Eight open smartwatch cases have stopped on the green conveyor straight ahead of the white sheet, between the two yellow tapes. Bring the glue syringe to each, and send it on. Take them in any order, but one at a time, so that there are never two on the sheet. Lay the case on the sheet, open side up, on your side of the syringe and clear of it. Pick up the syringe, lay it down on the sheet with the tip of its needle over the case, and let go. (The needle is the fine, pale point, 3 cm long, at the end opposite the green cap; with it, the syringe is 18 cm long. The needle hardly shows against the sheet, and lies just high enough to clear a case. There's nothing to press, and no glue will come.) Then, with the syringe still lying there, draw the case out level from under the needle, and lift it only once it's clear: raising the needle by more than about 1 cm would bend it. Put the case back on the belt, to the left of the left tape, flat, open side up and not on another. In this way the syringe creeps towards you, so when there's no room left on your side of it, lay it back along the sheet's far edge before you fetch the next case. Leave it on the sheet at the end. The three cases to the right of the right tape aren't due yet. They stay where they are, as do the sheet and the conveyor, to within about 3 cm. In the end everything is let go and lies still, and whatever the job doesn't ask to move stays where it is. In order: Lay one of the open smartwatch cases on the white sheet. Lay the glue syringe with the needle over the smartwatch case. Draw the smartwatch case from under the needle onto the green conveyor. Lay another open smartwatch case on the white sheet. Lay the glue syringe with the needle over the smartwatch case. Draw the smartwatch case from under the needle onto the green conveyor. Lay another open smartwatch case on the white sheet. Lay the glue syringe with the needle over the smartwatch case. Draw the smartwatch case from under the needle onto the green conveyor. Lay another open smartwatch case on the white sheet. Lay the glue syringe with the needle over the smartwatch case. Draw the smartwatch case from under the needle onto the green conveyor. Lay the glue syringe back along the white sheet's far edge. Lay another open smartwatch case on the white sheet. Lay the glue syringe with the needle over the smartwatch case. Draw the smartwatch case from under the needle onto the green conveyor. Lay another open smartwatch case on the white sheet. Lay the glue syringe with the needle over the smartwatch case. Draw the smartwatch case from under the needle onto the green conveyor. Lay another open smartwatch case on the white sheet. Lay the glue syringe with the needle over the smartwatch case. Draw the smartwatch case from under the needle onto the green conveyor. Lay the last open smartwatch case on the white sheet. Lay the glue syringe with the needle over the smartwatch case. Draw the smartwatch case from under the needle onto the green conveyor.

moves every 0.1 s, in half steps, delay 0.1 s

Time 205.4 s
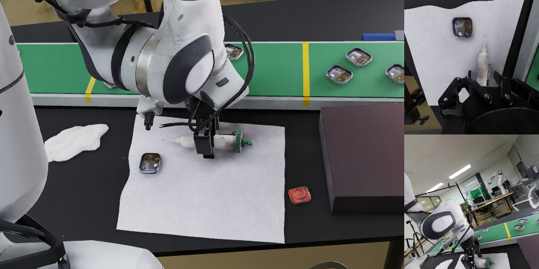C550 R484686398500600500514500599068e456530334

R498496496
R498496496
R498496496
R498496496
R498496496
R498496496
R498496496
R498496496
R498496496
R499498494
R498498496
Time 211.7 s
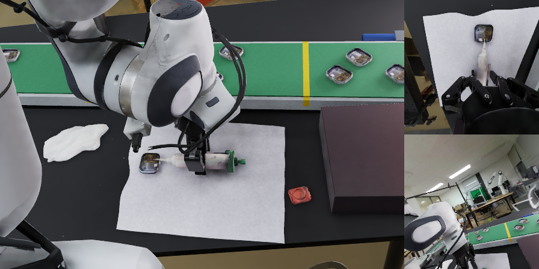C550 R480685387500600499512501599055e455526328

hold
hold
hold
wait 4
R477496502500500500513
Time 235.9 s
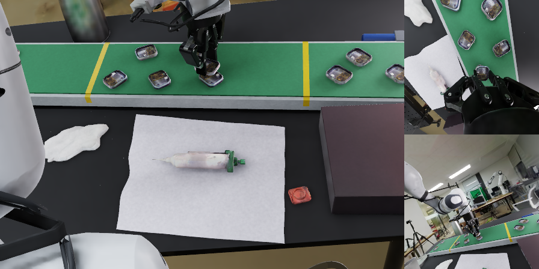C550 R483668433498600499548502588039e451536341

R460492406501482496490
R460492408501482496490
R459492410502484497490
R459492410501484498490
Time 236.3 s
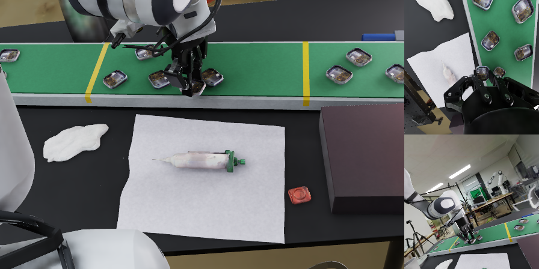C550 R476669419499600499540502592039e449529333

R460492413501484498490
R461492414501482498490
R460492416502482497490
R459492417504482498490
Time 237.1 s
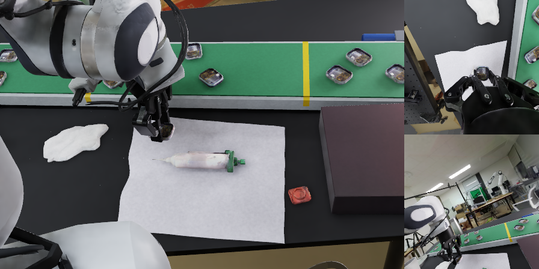C550 R461670393499600498524502597039e448520317

R461504426504482498490
R462514431504482498490
R475512454504488498490
R486526471503492499490
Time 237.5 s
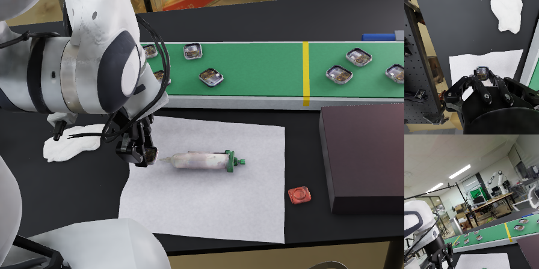C550 R454672381499600498515502599039e449517311

R493534488
R496540495
R501538503
R504538508
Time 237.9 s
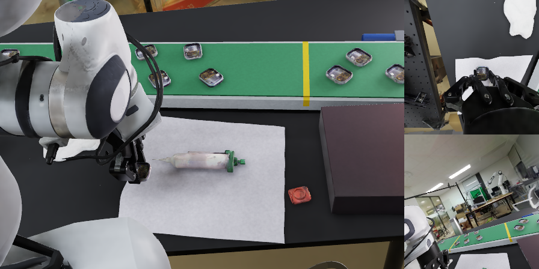C550 R451677375499600499511501599039e447518312

R510536514
R512534518
R512534518
R511532519
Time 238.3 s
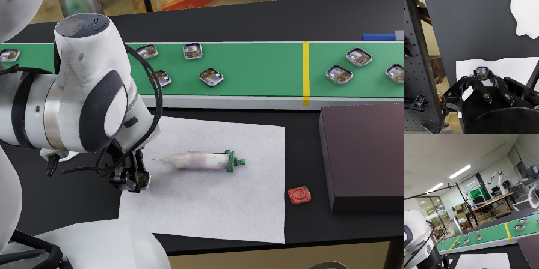C550 R450680374499600499511501599039e446519315

R510526524
R509524526
R508524527
R508522527
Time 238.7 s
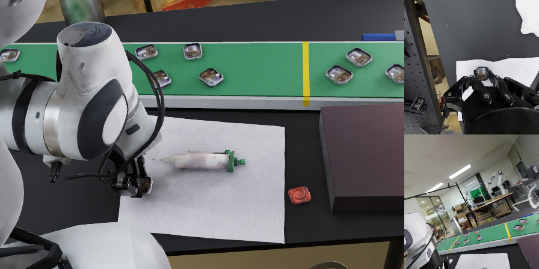C550 R451683373499600499511501599039e445521318

R508520527
R510516528
R510512528
R508510527
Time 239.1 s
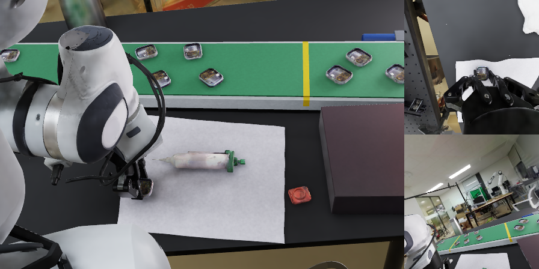C550 R451684373499600499511501599039e445521320

R508510527
R507510526
R506510523
R506508516
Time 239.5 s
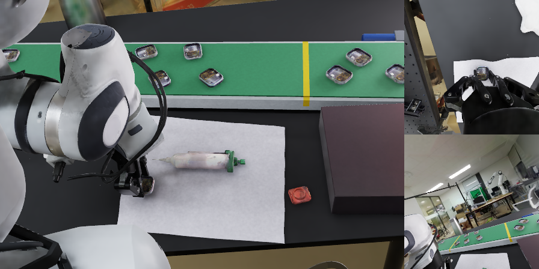C550 R451684375499600500512500599039e445522321

R502506508
hold
hold
R498496496
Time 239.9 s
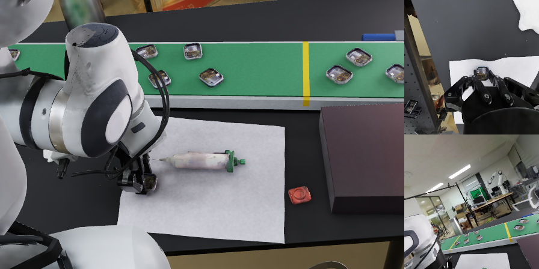C550 R452686377500600499512501599039e445523324

R498496496
R499496497
R499496497
R499496497
R499496497
R499496497
R499496497
R499496497
R499496497
R499496497
R499496494
R499498494
R499498497
hold
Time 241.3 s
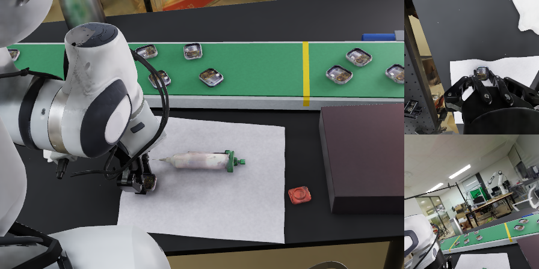C550 R452685377500600500512500599039e445523323

hold
hold
R500502500498500499515
R500502500498500499515
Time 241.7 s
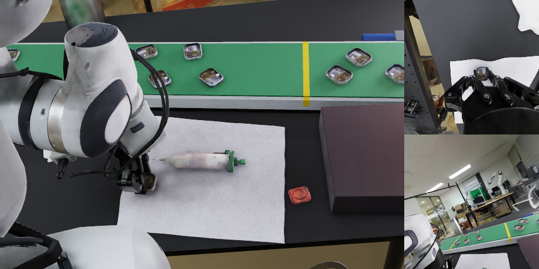C550 R452685377499600500512500599039e445523323

R500502500498500499515
R500502500498500499510
hold
hold
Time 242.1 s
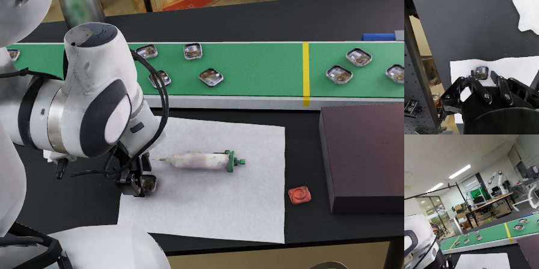C550 R452685377500600500512500599054e445523323

hold
hold
hold
hold
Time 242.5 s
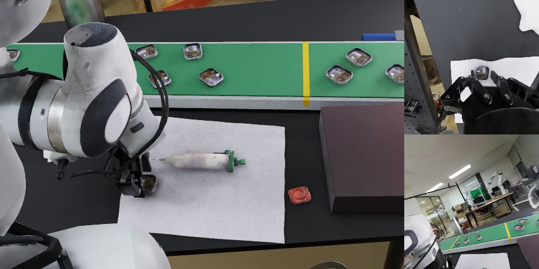C550 R452685377500600499512501599054e445523323

hold
hold
R499484502
R499470502
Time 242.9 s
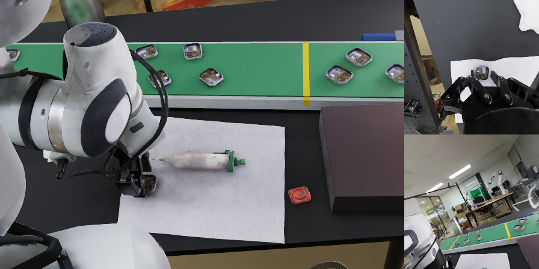C550 R452685377500600499512501599054e445523322

R511448505
R522430507
R546438514503502502505
R563452518503502502505
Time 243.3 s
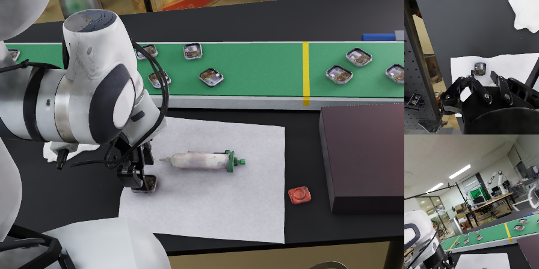C550 R454680378501600498512502599054e446521318

R576472520502502504508
R585488521
R591496525499498502508
R591500530
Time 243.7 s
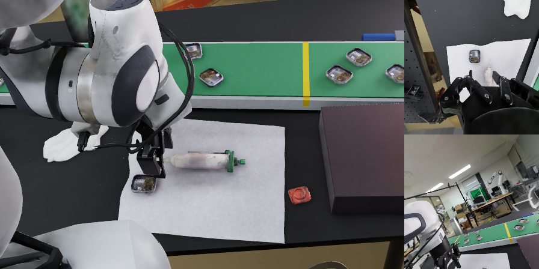C550 R465675381500600499515501599063e450519314

R565506525
R555520522
R543532519
R538538518
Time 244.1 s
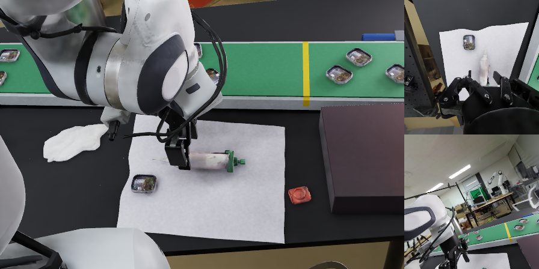C550 R475674384500600499515501599067e452520317

R530536516
R519538515
R510536514
R504536512
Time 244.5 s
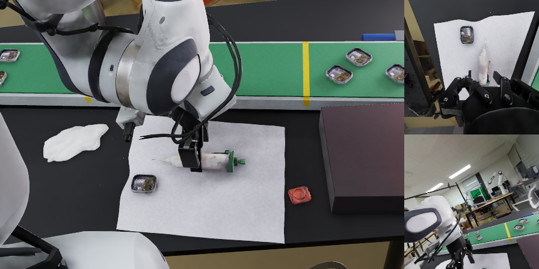C550 R479678384500600497515503599067e453522322

R504534512
R507532512506498499500
R508532513506498499500
R509532511506498499500
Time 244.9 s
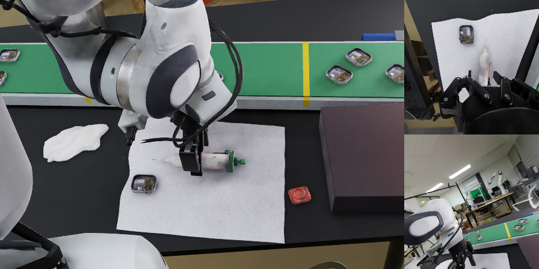C550 R479681385500600496515504599067e453524325

R508526510506496499500
R508520510506496499500
R507514512507496500500
R507512512507498500500
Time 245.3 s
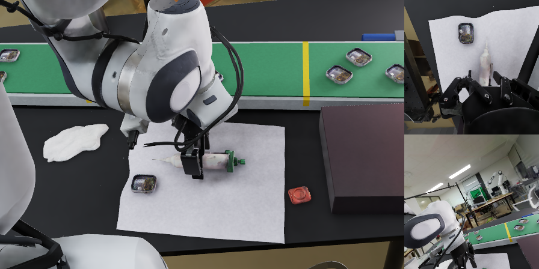C550 R479684385500600496515504599067e453525327

R507510512507498500500
R506510509506498499500
R506510506
R502508504
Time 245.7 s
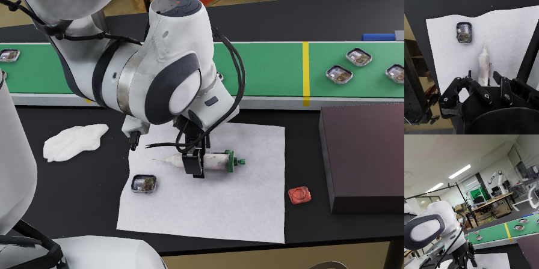C550 R480684386500600498515502599067e453525328

R501504503
hold
hold
hold
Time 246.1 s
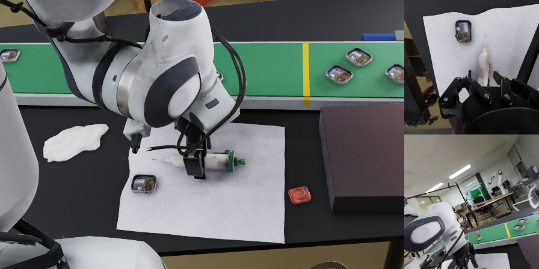C550 R480685386500600499514501599067e453526329

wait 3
R500498500500500500460
R500498500500500500460
R500498500500500500460
R501498498500500500460
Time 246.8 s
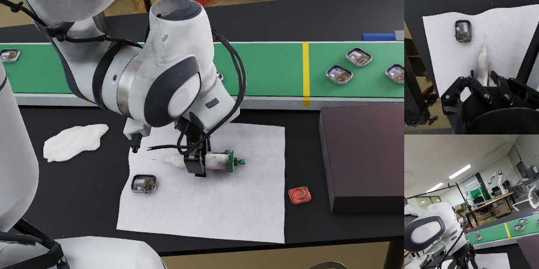C550 R480685386500600499514501599051e453526329

R501498498500500500460
R501498498500500500463
R501498498500500500472
R501498498500500500473
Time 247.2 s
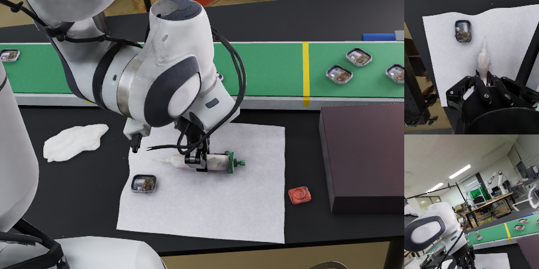C550 R480685386500600499514501599027e453526329

R501498498500500500473
R501498498500500500473
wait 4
R499478497
R498458496
R495450472
R484448448499498502490
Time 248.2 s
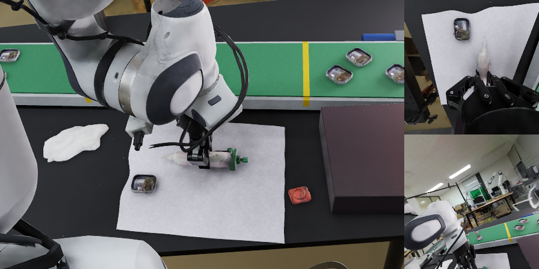C550 R482682387501600500514500599027e453525326

R479462445
R475482440
R476498443
R480508448
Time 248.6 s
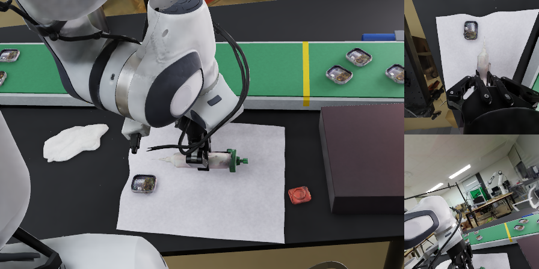C550 R481678381500600500513500599027e454521320

R485510458
R488514475
R490516486
R492520494
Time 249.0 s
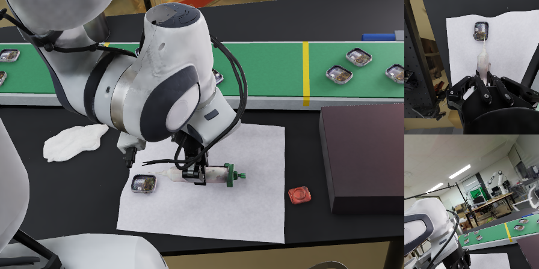C550 R480680375500600499513501599027e454521319

R495522497
R499528497
R501530498
R501528498
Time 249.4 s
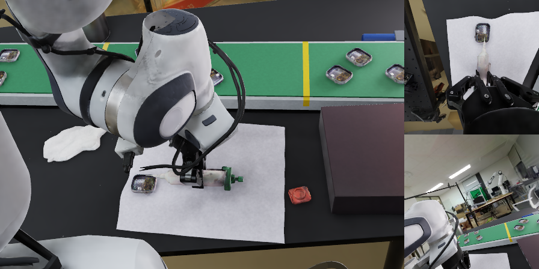C550 R479681374499600500514501599027e454521320

R500522500
R501518503
R501514506
R500512507
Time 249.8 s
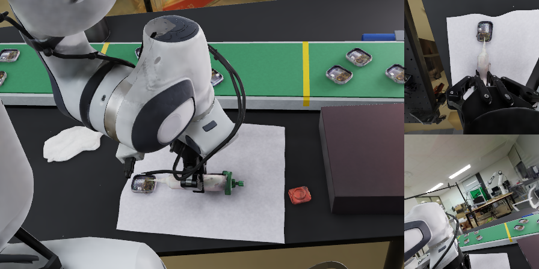C550 R479683373499600499513501599027e454522322

R500510507
R500510507
R501510506
R501508506
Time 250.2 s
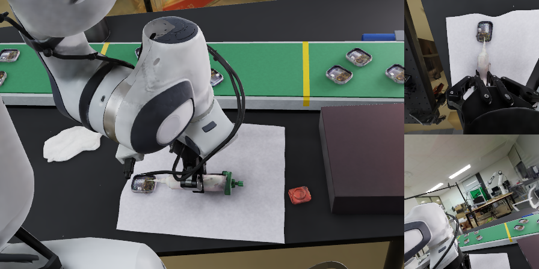C550 R479684374500600500513501599027e454522322

R502506504
hold
hold
hold
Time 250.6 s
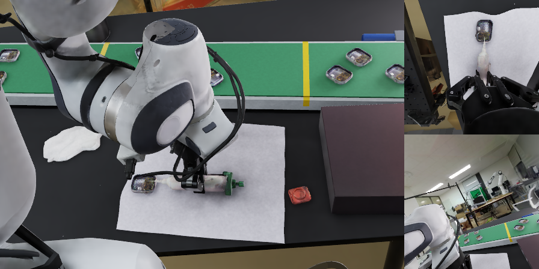C550 R479685374500600499513501599027e454523324

hold
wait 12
R498498499500498500533
R498498499500498500533
R498498499500498500533
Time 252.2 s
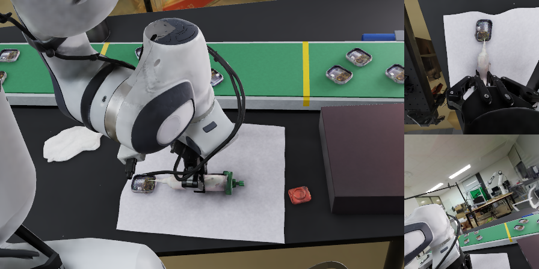C550 R479685374500600499513501599030e454523324

R498498496500498500526
R498500496500500500517
R499500494500500500509
R498502496
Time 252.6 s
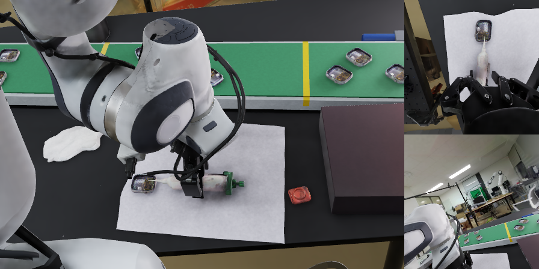C550 R479685374500600500513500599060e454523324

hold
hold
hold
hold
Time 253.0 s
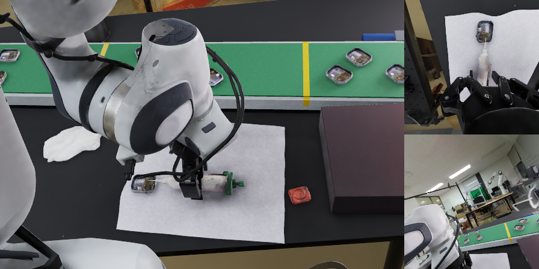C550 R478685374500600499512501599060e454523323

hold
hold
R483498503500500500509
R464494503500500500509
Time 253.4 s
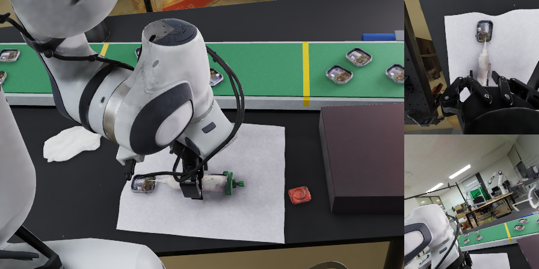C550 R479685374500600500513500599061e454523323

R442494507500500500520
R423492506498502499512
R413496507498502499517
R413498507498502499508
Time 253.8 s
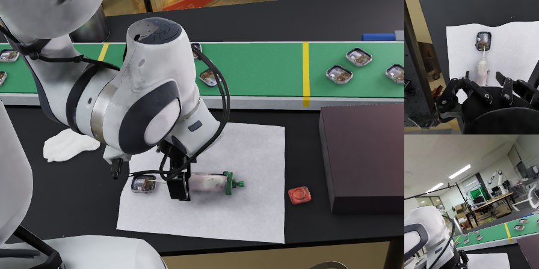C550 R472684375500600500511500599081e451522323

R440500503498502499506
R450502503
R458504501
R460504502
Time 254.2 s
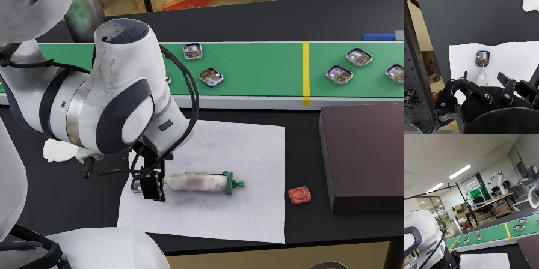C550 R462684376499600500511500599088e447522322

R462506503
R466506504
R470508502
R474508502
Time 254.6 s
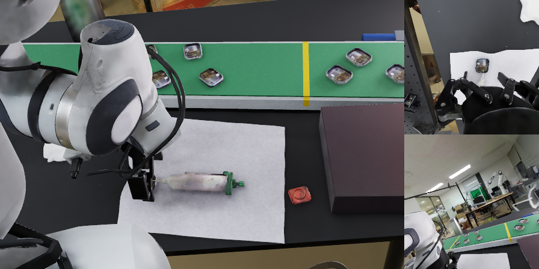C550 R456684376499600500511500599088e446522322

R474510502
R476512503
R476512503
R482512502
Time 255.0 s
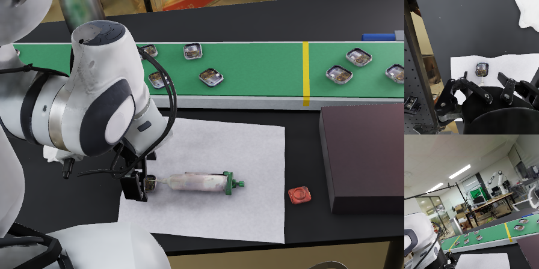C550 R454684377499600500510500599088e445522322

R487512501
R493512500
R494512501
R497512501
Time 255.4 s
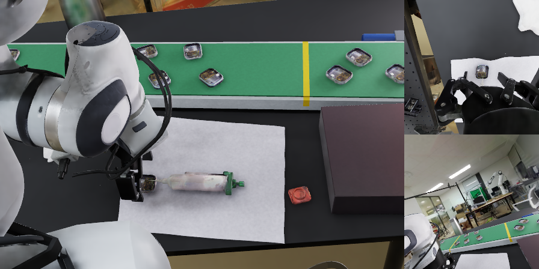C550 R452685377499600500511500599088e444522322

R499510502
R502506504
R503502507
R504498508
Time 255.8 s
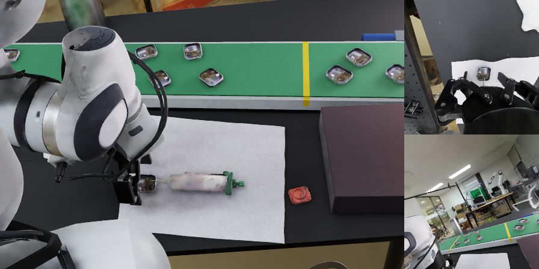C550 R452686376500600499512501599088e443523323

R503498507
R502498504
hold
hold
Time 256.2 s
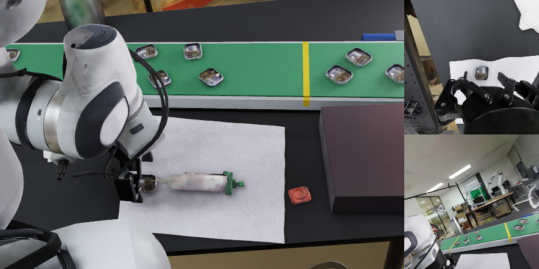C550 R452686377500600500513500599088e443523324

hold
hold
hold
hold
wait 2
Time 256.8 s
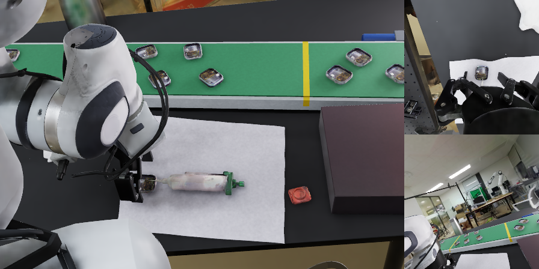C550 R452686377500600500512500599088e443523324

hold
hold
hold
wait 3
R500498500500500500460
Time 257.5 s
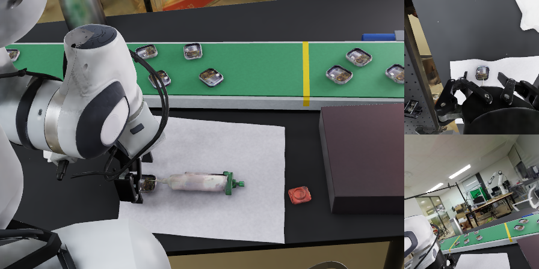C550 R452686377500600499512501599088e443523324

R500498500500500500460
R500498500500500500460
R500498500500500500460
R497498501500500500460
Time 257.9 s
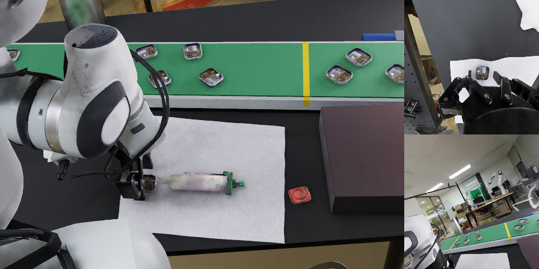C550 R452686377500600499512501599062e443523324

R497498501502500501460
R497498501502500501460
R498498499502502501460
R498498499502500501461
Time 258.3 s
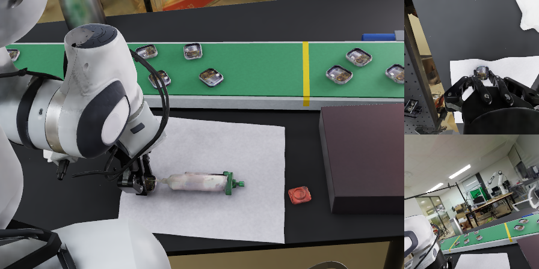C550 R452686377500600499512501599039e443523324

R498498499502502501461
R498498499502502501461
hold
hold
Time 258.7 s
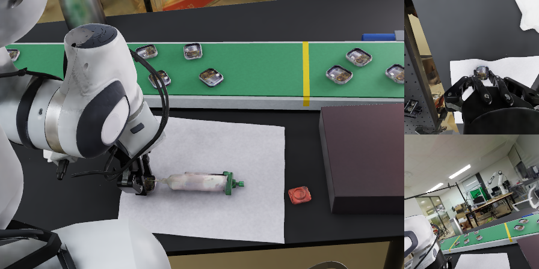C550 R452686377500600499512501599039e443523324

hold
hold
R489496502
R476494503
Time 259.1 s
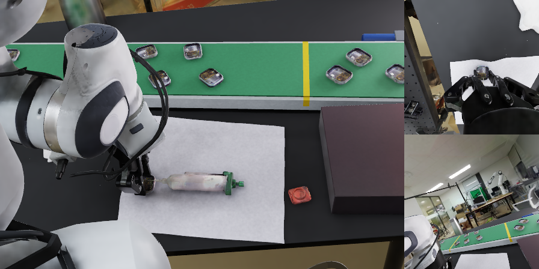C550 R452686377500600499513501599039e443523323

R453492505
R435492507
R422492508
R421490510
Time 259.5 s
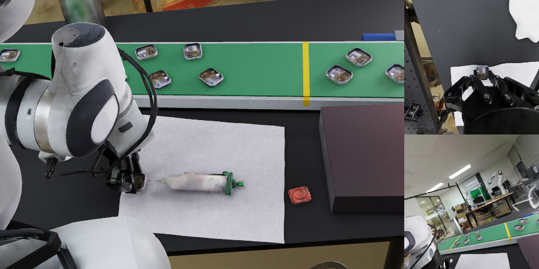C550 R446685378499600500512500599039e441523322

R428474517
R437458523
R443446534
R447438544
